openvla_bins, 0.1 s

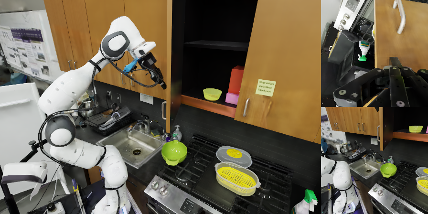R 19 -98 849, 56 77 30, 11 -44 89, 1. Camera 1145, 0 -91 -42

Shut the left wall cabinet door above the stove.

139 130 126 128 124 125 0
